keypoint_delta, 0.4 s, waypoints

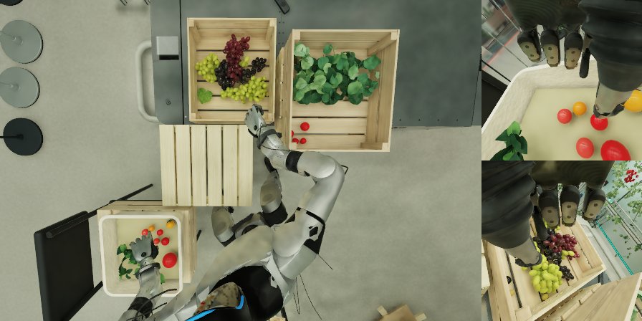R 63 707 91, 20 96 21, -77 2 64, 26, tips -20 72 140, -21 115 144, -20 81 88, -31 82 80, -48 89 77. L -359 717 -401, -7 97 -21, -50 15 85, 46, tips 4 63 143, 3 125 144, 11 84 89, 24 88 82, 39 94 78. Camera 987, 0 99 -10, 100 0 0

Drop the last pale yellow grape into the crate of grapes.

done
